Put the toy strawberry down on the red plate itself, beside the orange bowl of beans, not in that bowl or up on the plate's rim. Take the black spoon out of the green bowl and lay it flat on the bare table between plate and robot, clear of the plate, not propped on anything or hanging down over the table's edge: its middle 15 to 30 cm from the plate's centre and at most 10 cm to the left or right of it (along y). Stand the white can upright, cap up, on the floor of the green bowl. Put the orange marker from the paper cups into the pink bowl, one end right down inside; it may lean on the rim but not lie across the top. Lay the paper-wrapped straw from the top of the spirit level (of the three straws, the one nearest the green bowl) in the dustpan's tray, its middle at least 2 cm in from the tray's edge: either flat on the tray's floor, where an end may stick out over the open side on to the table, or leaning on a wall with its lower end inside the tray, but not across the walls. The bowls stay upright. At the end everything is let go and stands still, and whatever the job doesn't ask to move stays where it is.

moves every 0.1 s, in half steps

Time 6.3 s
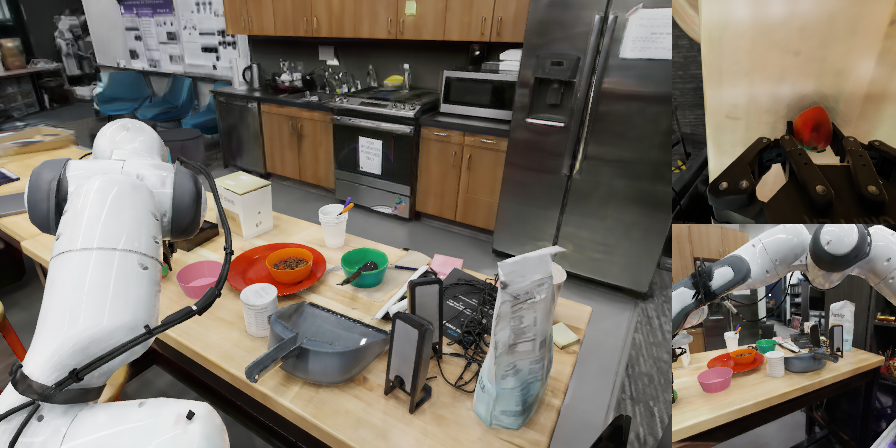C526 R384656493500600500549500587043e430559387

R502502493
R502502493
R502502493
R502484493
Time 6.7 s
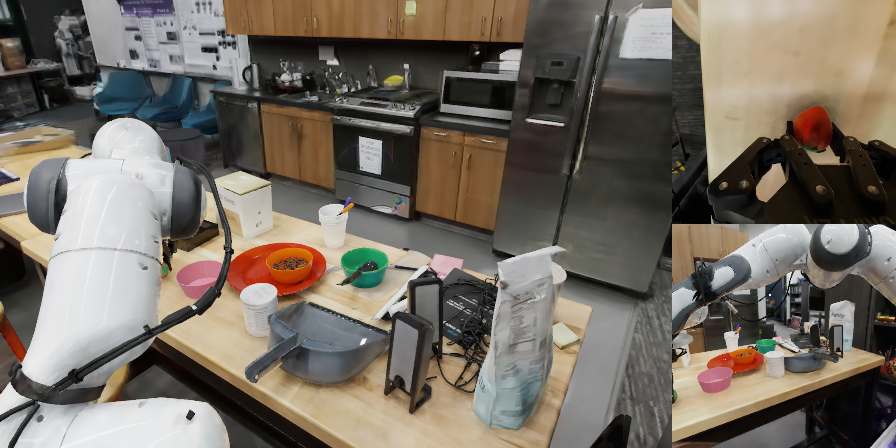C526 R384656493500600501549500587043e430558386

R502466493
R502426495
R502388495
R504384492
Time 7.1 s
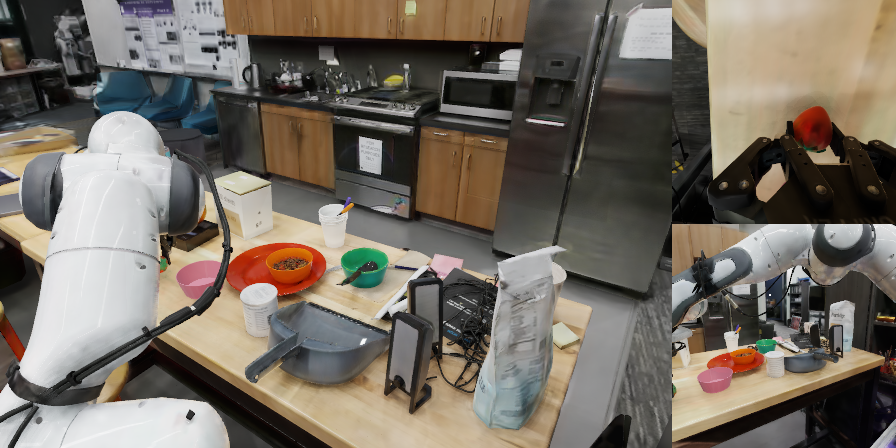C526 R384649493501600502549498587043e430555385

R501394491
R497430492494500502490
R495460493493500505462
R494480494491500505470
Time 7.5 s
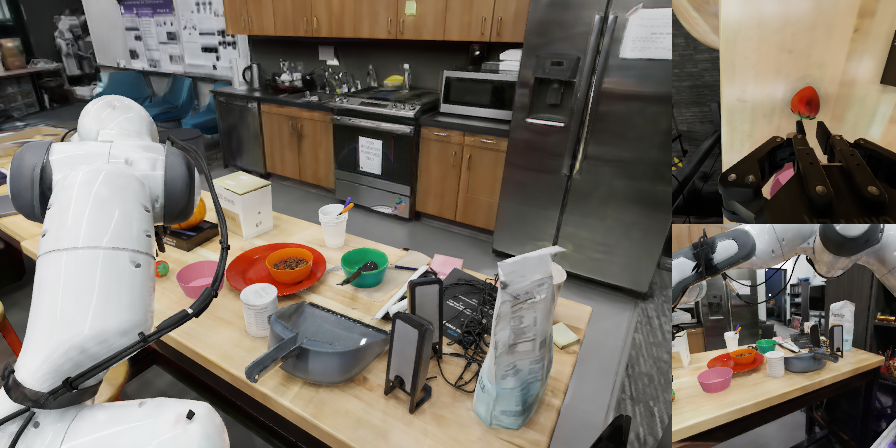C526 R385640493502600503549496587017e430551382

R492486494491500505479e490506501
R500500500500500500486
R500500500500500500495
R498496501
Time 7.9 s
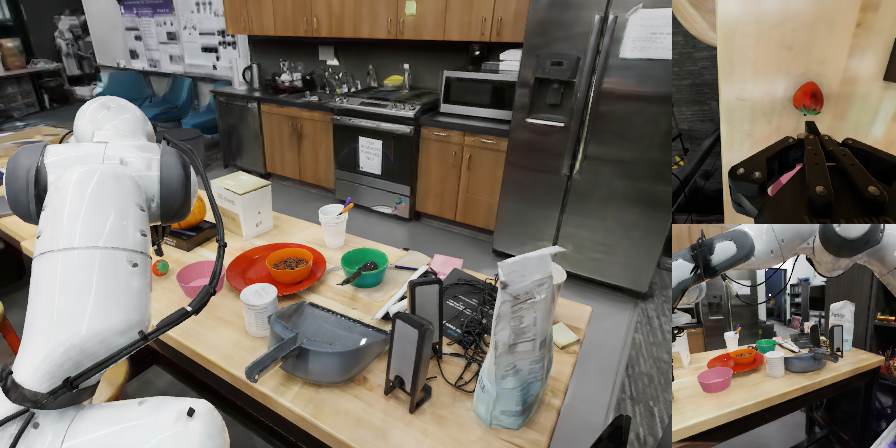C526 R386641493504600502550496587000e429551382

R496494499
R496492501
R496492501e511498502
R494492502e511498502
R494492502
